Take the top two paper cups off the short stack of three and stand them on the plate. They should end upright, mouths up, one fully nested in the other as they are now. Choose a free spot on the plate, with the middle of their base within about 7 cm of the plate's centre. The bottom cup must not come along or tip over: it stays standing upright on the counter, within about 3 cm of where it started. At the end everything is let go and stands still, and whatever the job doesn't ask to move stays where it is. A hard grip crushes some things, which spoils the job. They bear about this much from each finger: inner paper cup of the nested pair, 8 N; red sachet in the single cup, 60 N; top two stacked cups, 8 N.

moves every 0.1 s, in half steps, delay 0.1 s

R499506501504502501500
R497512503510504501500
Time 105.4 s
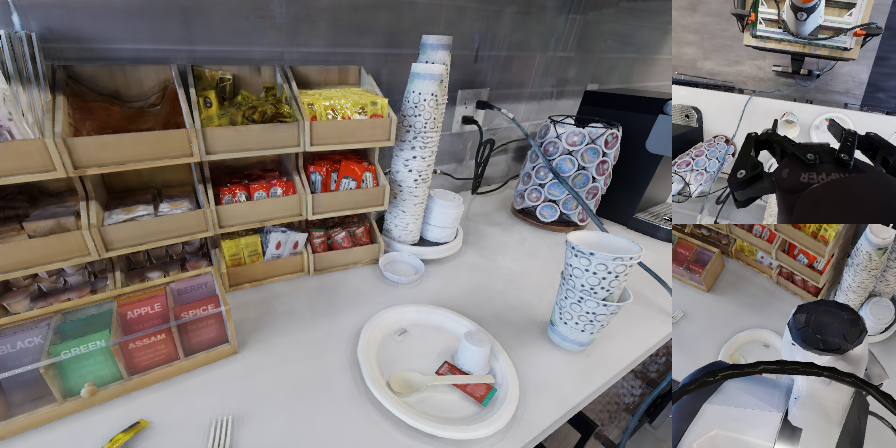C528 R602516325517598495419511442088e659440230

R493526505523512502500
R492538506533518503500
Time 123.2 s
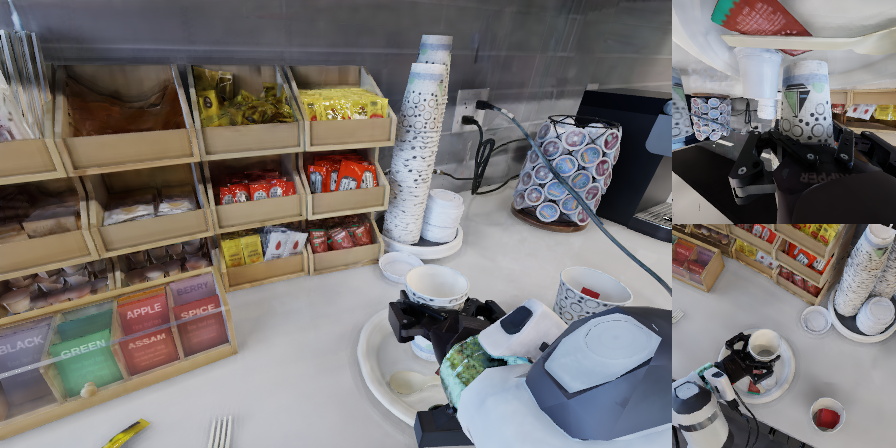C528 R537584346498527596400502497082e587513198

R509510481490502502500
R511508483490502502500
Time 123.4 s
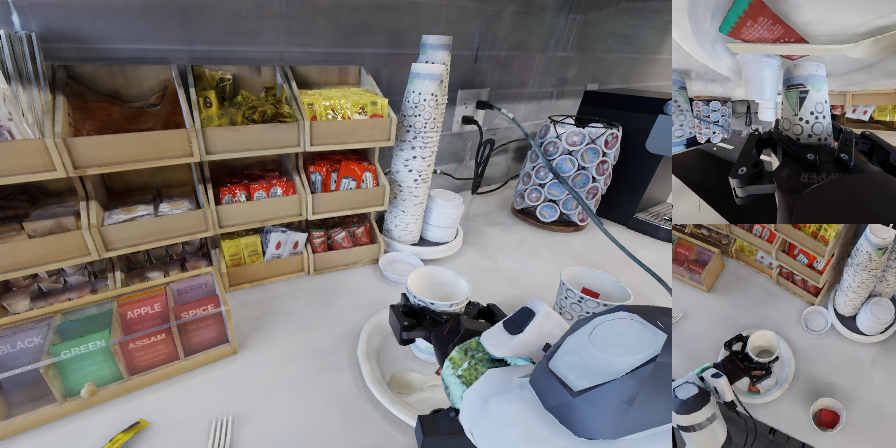C528 R537585345498529596400501497082e587511199

R509508487493502502500
R509506490
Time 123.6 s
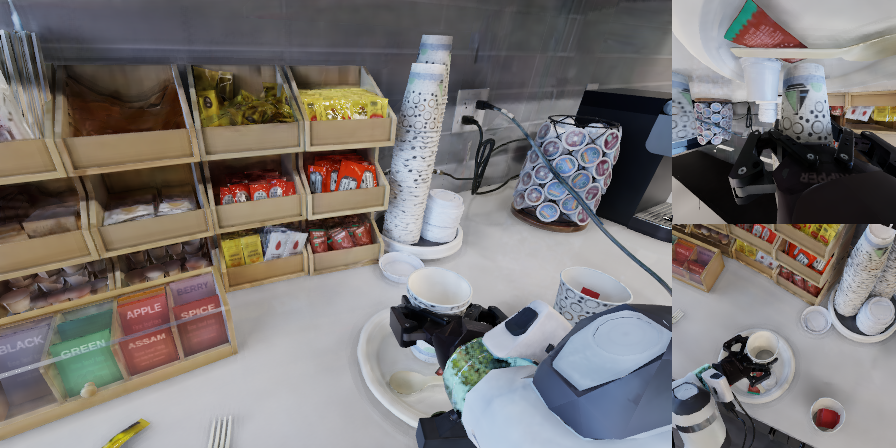C528 R537585344498531595400501498082e588509199

R508504494
R507504495
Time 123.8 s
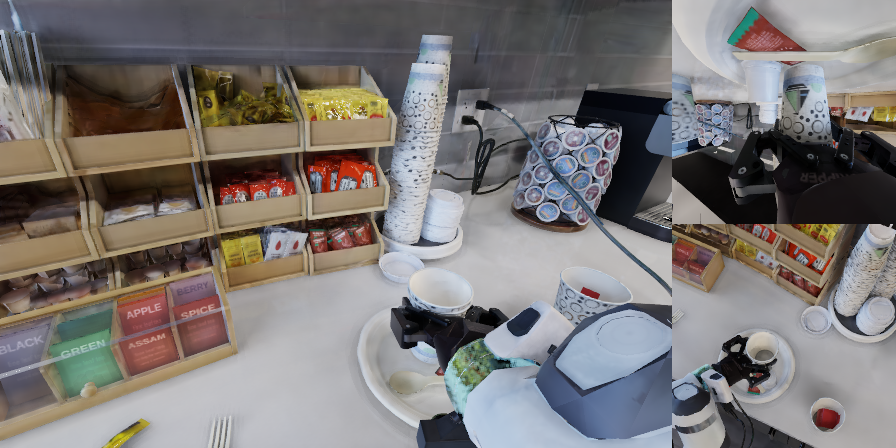C528 R537585343498532595400500498082e588508199

R507502498
R507502498
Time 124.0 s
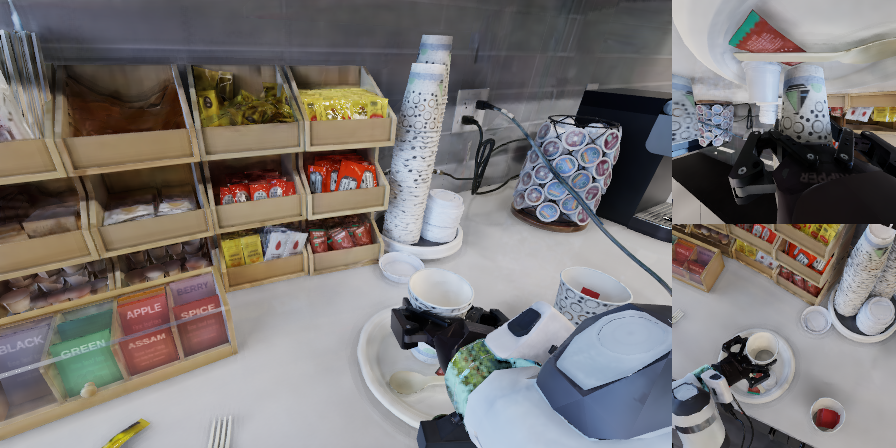C528 R537586343498532595400500498082e588508199

R507502498
R504502498
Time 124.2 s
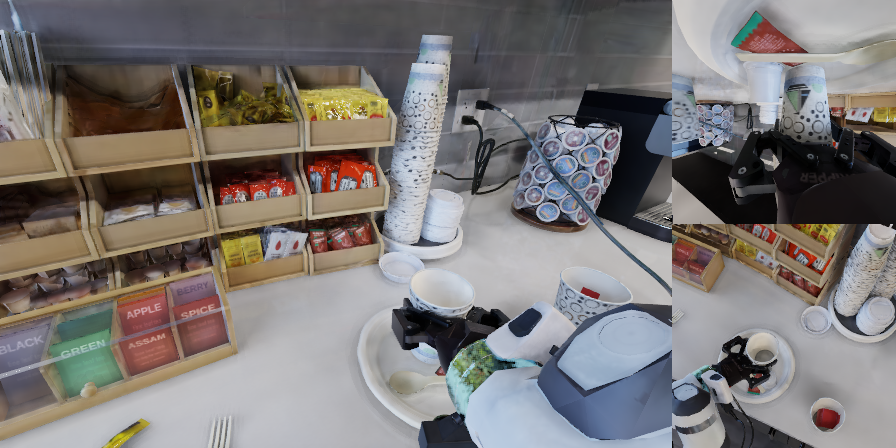C528 R538586343498532595400501498082e588508199

hold
hold
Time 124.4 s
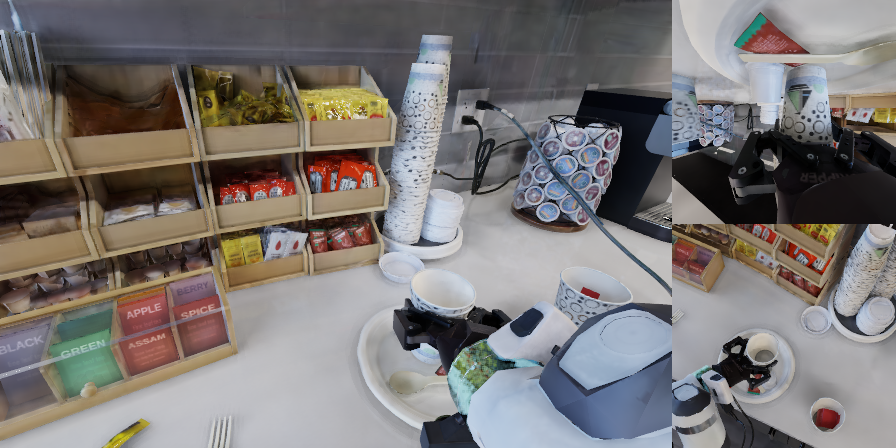C528 R538586343498533594400501498082e588507199

hold
hold
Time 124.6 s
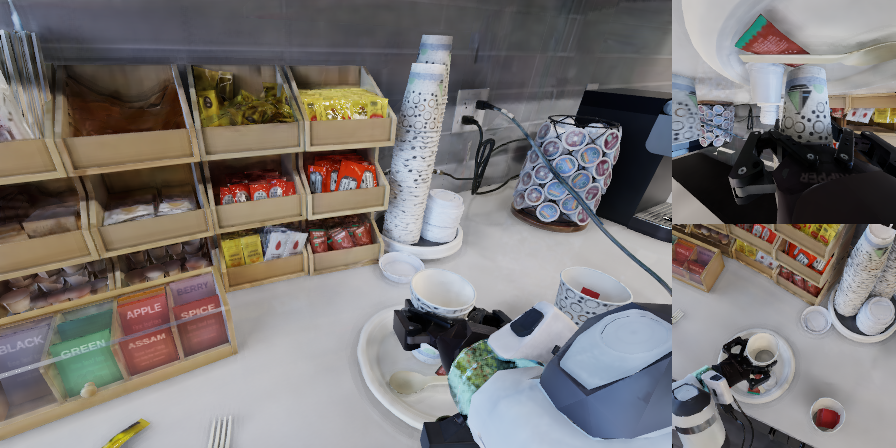C528 R538586343498533594400501498082e588507199

hold
R500500500501500501506
R500500500501500501506
hold
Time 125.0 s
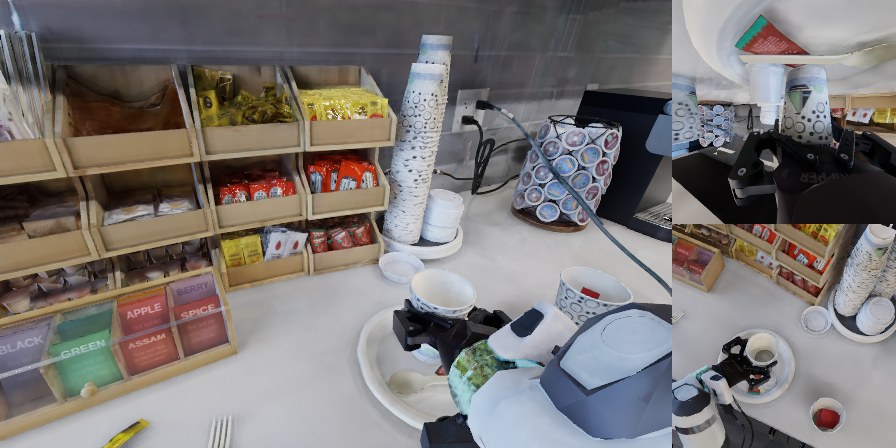C528 R538586343499533594400501498086e588507199

hold
hold
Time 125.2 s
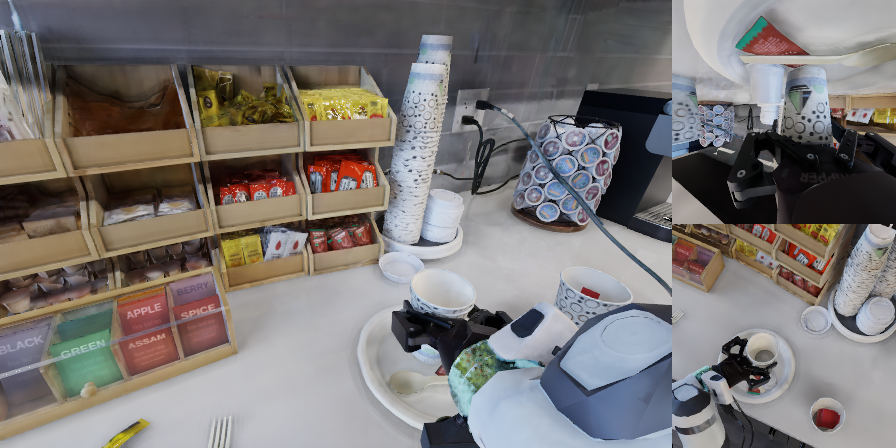C528 R538586343498533594400501498088e588507199

hold
hold
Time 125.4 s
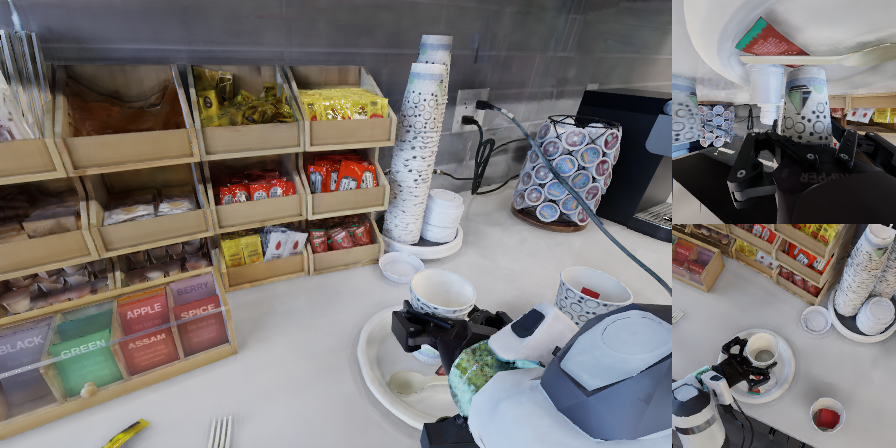C528 R538586343498533594400500498088e588507199

hold
hold
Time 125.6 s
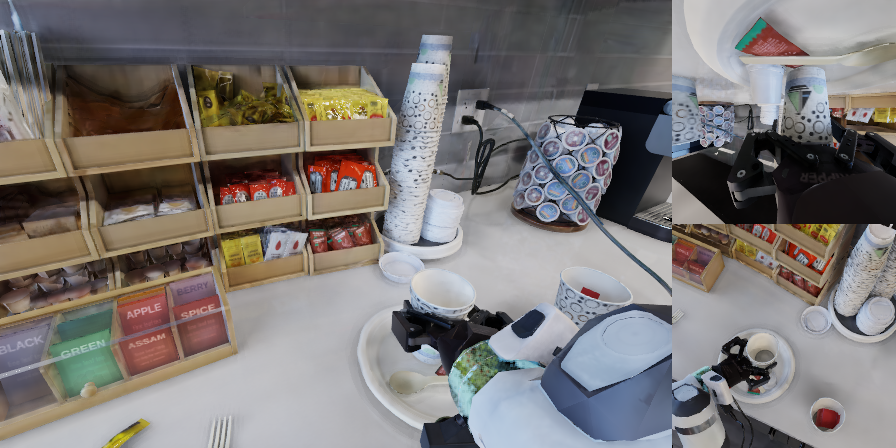C528 R538586343498533594400500498088e588507199

hold
R500498494
R499498486
R500498465
R501500446
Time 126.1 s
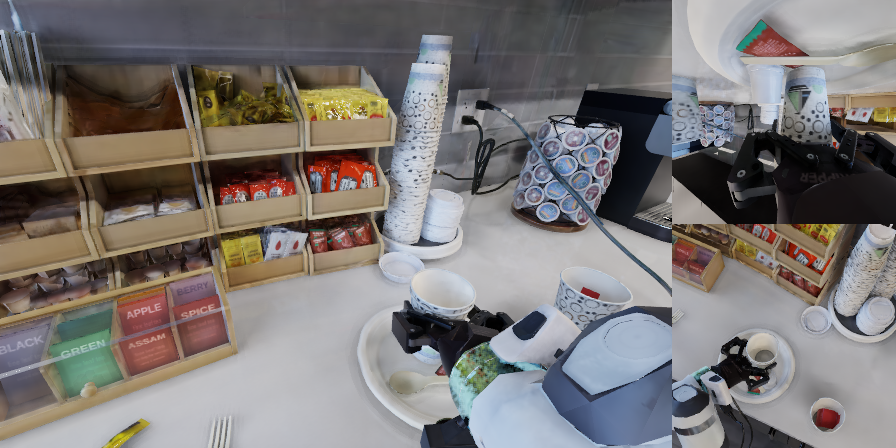C528 R538586342498532595400500498088e589507198

R503494429
R504490422
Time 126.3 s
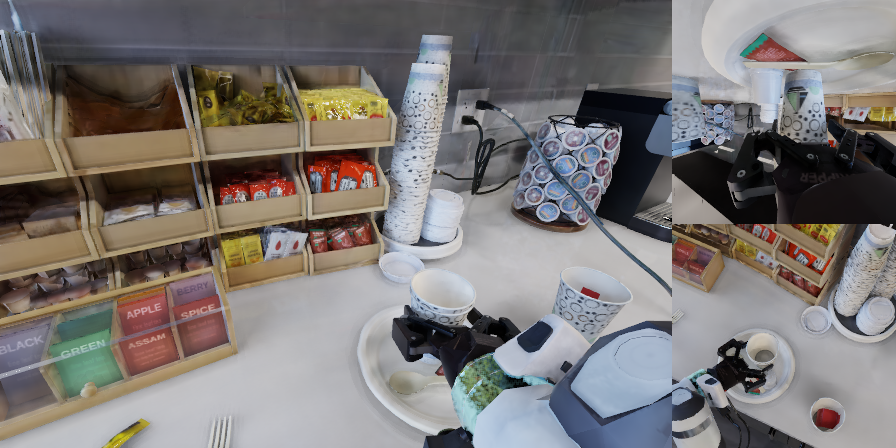C528 R538586339498531595400501497088e591507196

R506490437
R509470440493504502500
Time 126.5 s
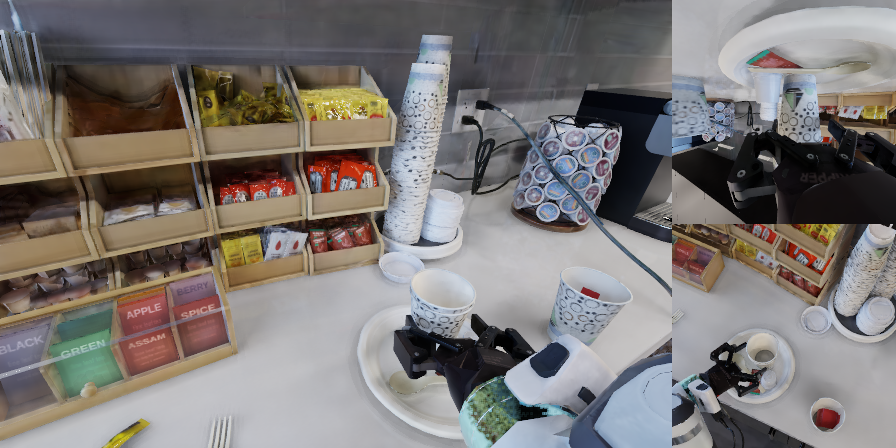C528 R537585333497529596400501496088e594505192

R512452443492504500500
R511448453492504500500
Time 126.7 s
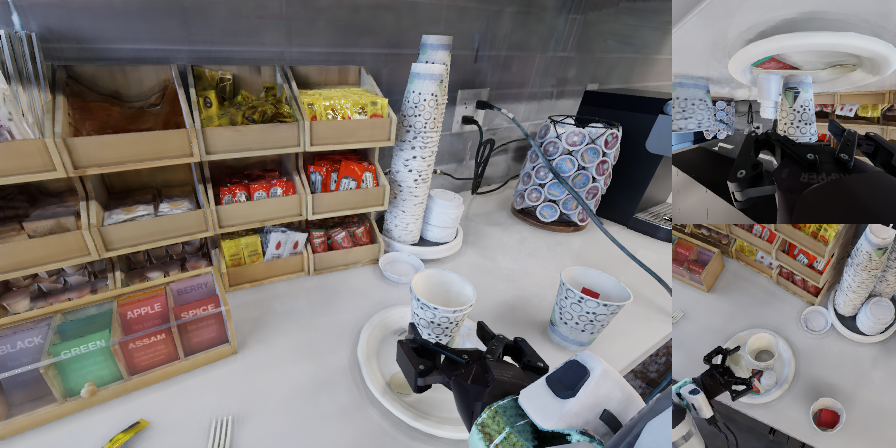C528 R537583329497529596400501496088e597503190

R510450460490504499500
R510470474490504496500
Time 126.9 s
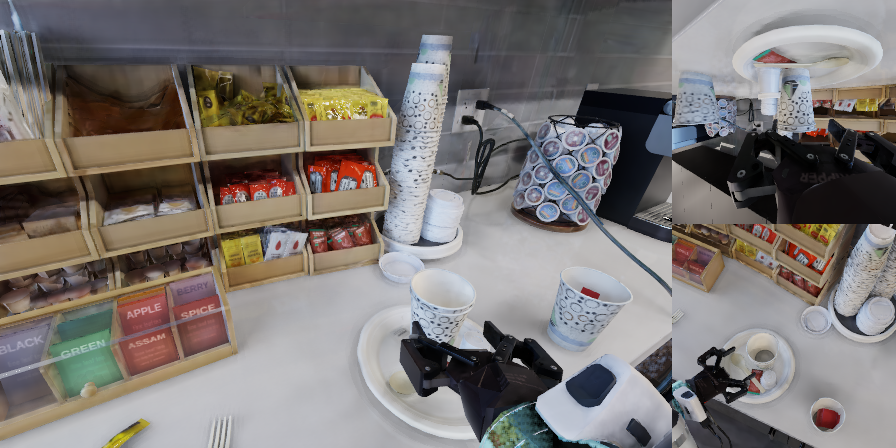C528 R537579325497528596400499497088e600499188

R511486488490504496500
R508496497491502495500e505476507
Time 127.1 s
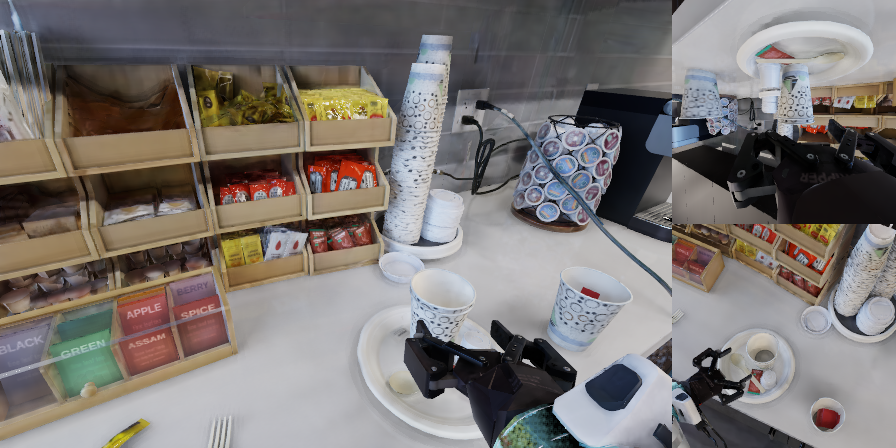C528 R537576323497529596400499497088e602496187

R506498503493502496500e500486506
R503498503493500496500
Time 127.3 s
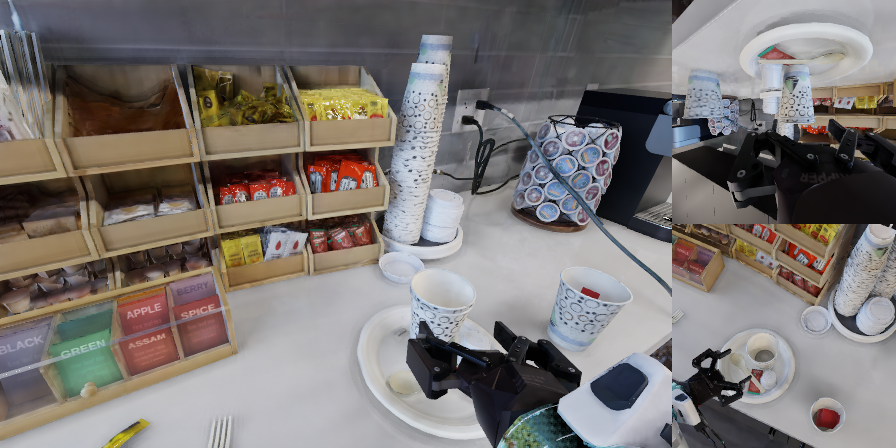C528 R538576323498530595400499498088e603494187

R501498501494500497500
R499498501494500497500
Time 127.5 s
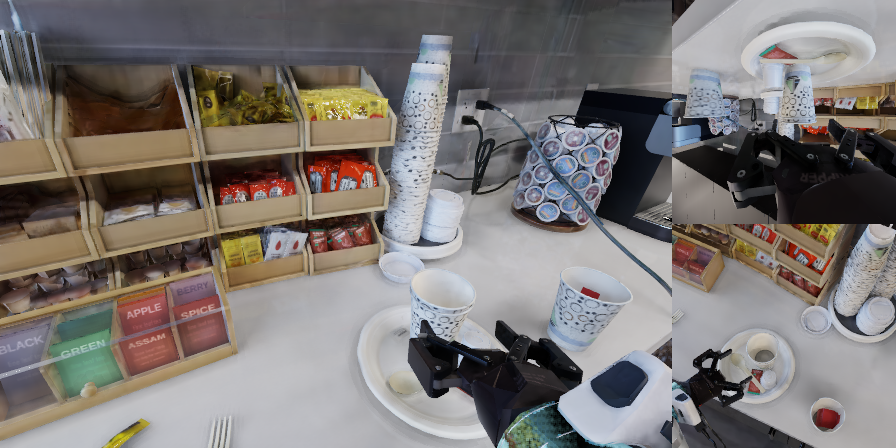C528 R538576323498530595400500498088e603494187

hold
hold
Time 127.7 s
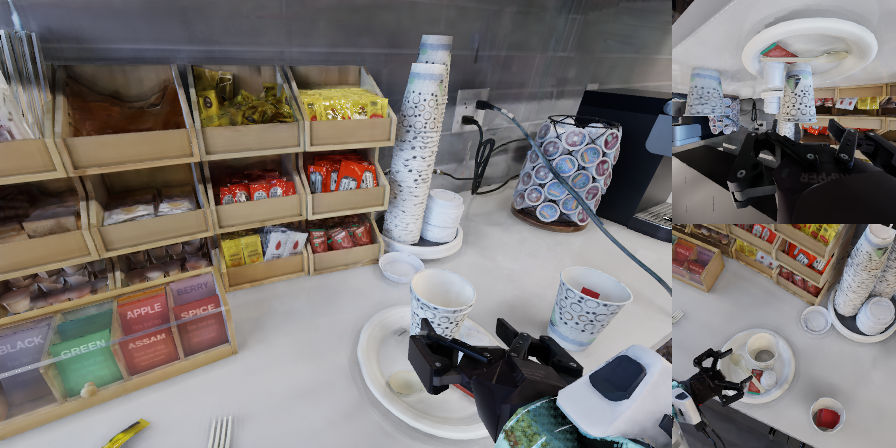C528 R539575323499531595400500499088e603494188

R499504499
hold
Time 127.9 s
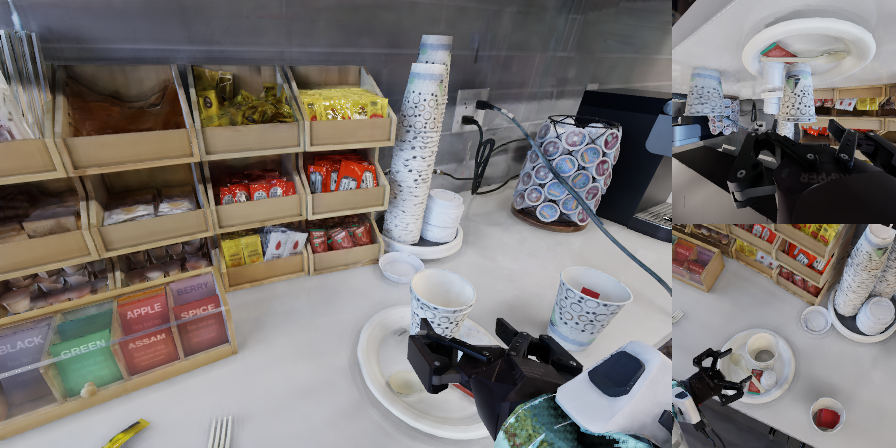C528 R538575323499532595400501498088e603493188

hold
hold
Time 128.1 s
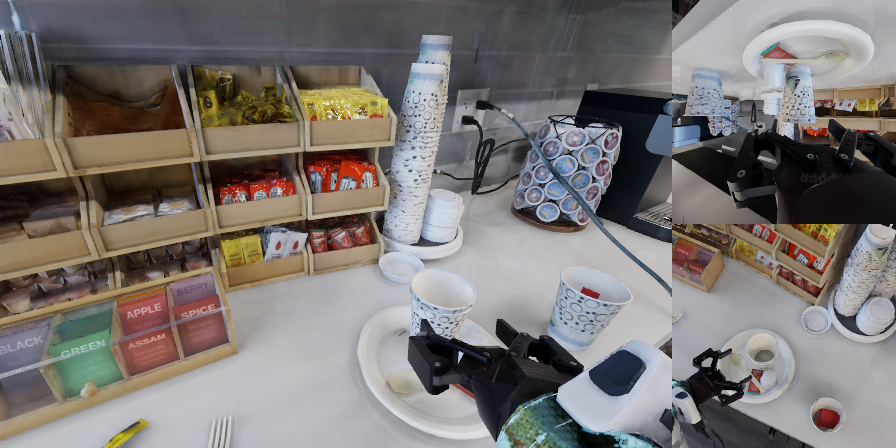C528 R538576323498533595400501498088e603493188

hold
hold
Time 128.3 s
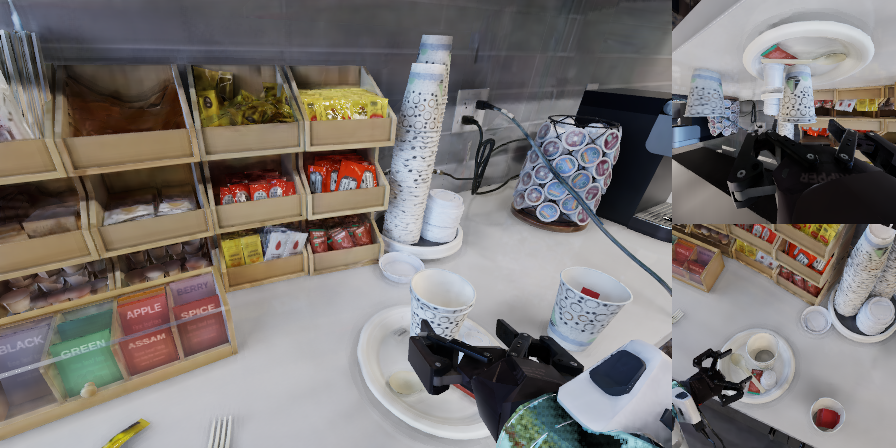C528 R538576323498533594400501498088e603493188

hold
hold
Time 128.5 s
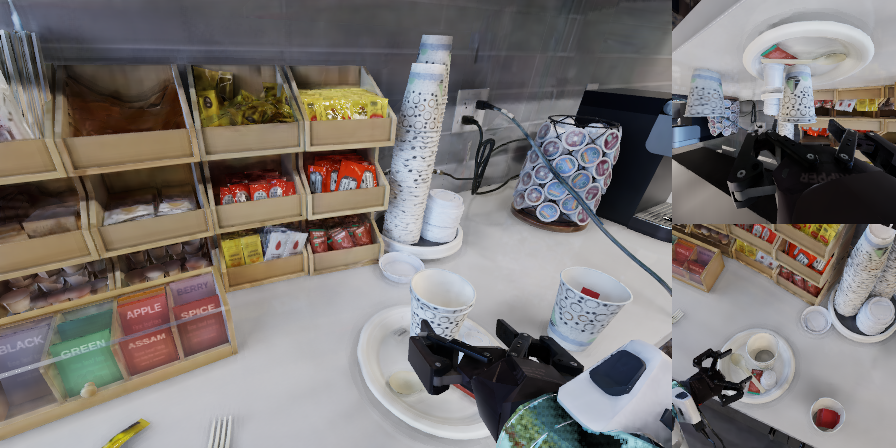C528 R538576323498533594400501498088e603493188

hold
hold
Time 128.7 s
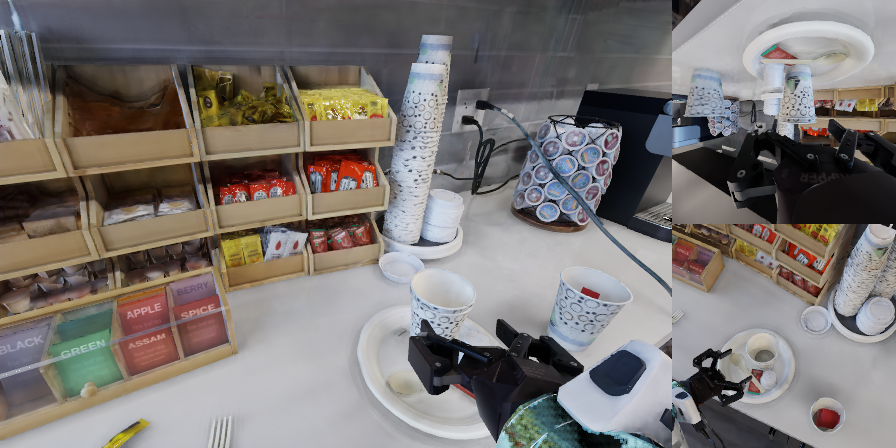C528 R538576323498533594400501498088e603493188

hold
hold
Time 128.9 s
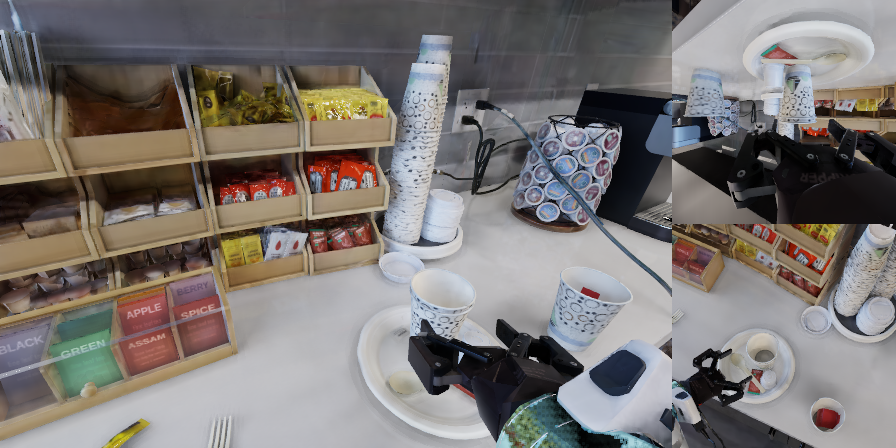C528 R538576323498533594400501498088e603493188

hold
hold
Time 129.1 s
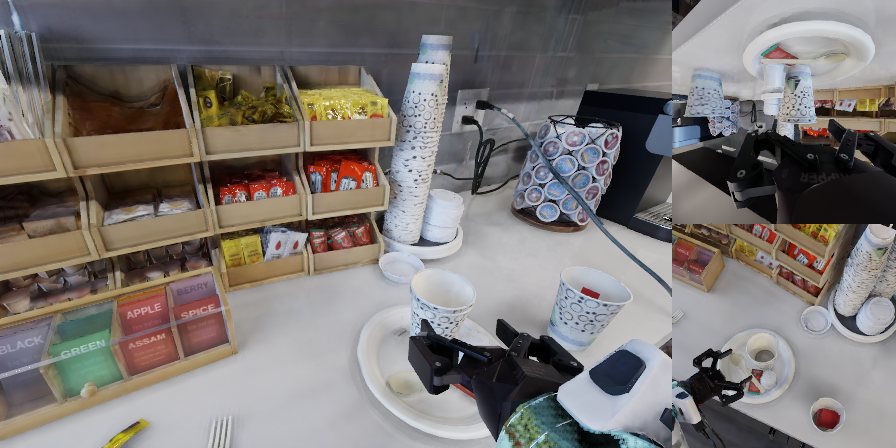C528 R539576323498533594400501498088e603493188

hold
hold
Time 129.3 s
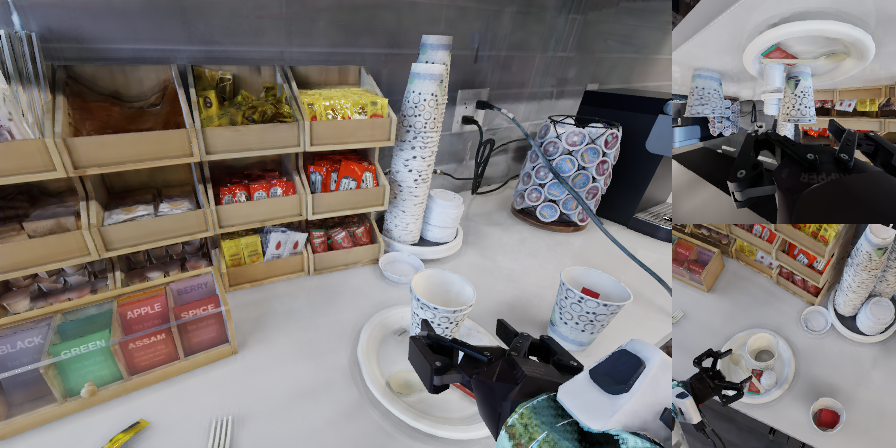C528 R539576323499533594400501498088e603493188

done
